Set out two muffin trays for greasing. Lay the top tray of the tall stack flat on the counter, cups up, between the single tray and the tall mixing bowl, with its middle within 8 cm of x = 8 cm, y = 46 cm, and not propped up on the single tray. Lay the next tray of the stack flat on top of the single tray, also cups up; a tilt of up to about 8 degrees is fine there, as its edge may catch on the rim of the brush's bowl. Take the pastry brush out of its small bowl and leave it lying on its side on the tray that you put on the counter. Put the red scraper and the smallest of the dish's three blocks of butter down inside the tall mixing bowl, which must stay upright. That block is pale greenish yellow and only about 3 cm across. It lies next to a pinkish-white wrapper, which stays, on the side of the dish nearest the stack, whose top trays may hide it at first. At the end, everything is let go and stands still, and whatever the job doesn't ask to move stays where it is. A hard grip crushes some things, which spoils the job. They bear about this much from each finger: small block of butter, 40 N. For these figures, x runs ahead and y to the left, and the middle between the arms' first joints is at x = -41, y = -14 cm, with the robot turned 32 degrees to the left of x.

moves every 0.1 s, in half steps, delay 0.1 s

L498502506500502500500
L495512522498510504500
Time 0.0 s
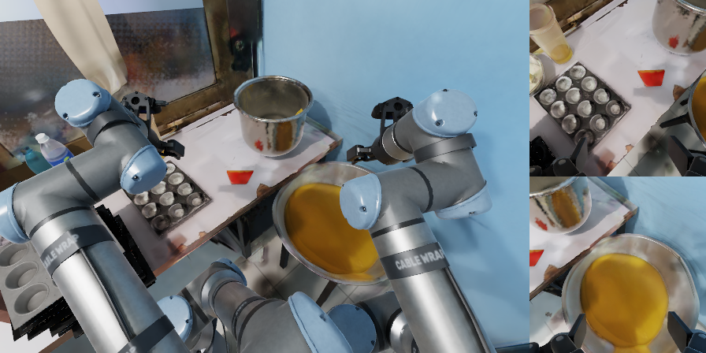C551 R570626367504587549600499494088 L428627374502588547600500496087

L487526545494524508500
L483546577489540513500
L483572609485556517500
L489600642481570523500
L504634671478584527500
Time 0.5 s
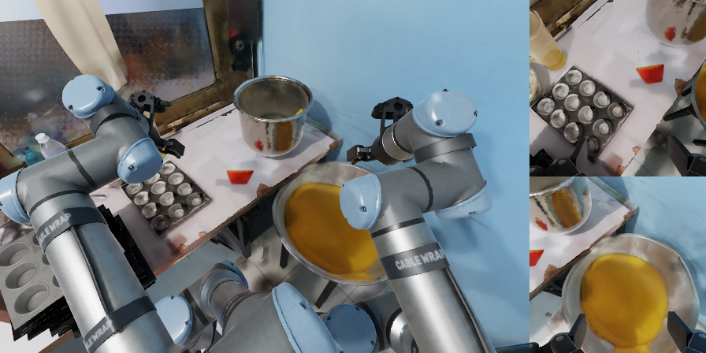C551 R570626367504587549600499494088 L426632382504590543598504482087

L524668692476596531500
L527640652481576523500
L550668659480582525500
L576696661480588525500
L566662626485572521500
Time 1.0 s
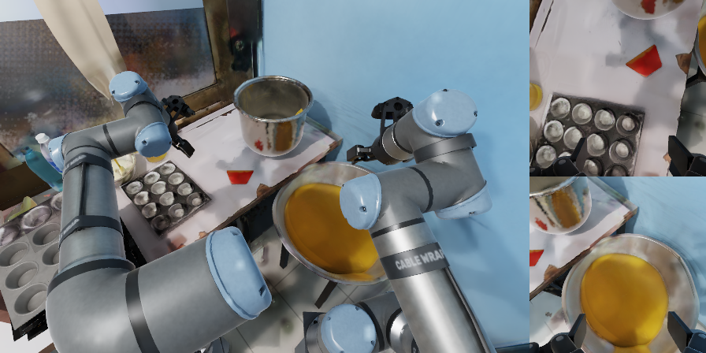C551 R570626367504587549600499494088 L429653406508595530580512442087

L592694632485580523500
L615720625483586523500
L596680598487570519500
L617706591485576521500
L627718578485578521500
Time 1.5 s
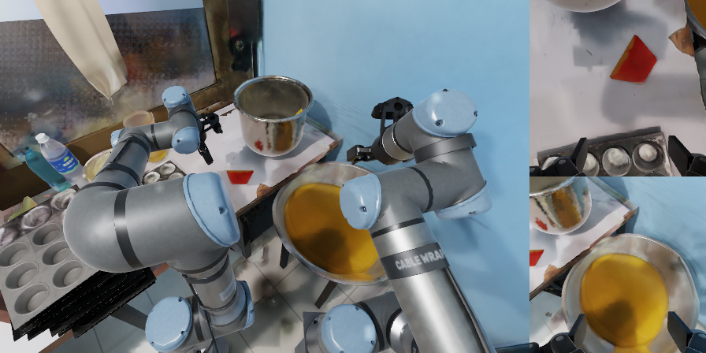C551 R570626367504587549600499494088 L442682426507598518548513413087

L605674557489560515500
L611682547489562515500
L608674535489558515500
L603662524489554513500
L583632517491544511500
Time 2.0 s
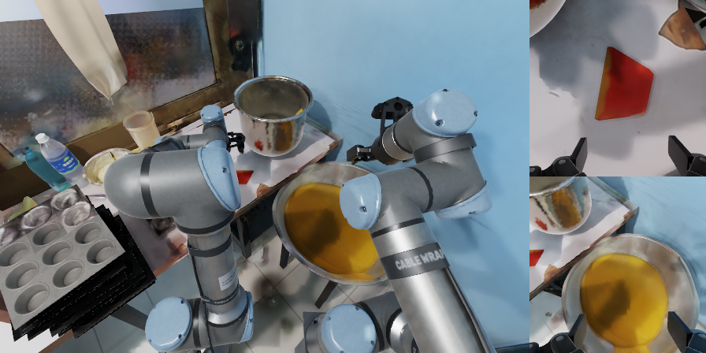C551 R570626367504587549600499494088 L459710434503599510516509402087

L558592510496530508500
L536556506498518504500
L518530503500510502500
L510514503
L504506502
